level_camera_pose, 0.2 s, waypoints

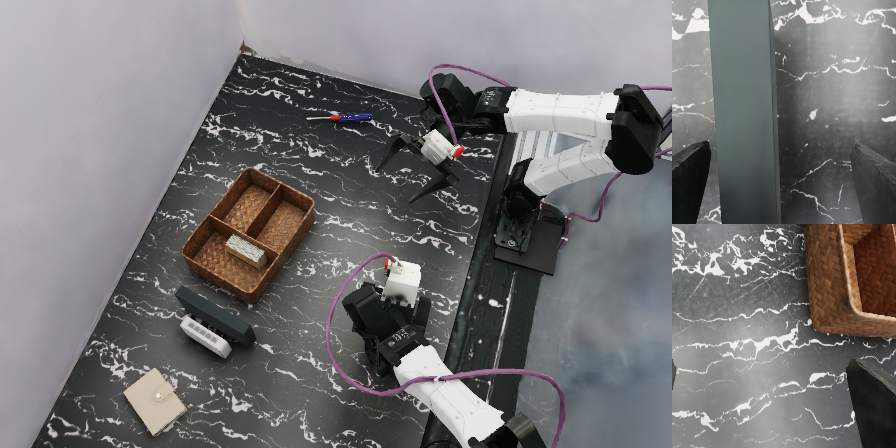R 121 996 610, -66 34 -68, -74 -45 50, 90. L 104 1080 354, 21 71 67, 96 -3 -27, 75. Camera 1166, 0 89 46, 100 0 0
R530749403434534432426455550090 L526770338521571567596497473075

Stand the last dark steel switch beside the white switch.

R531747404432533434427458554091 L524770340518571568597499475076
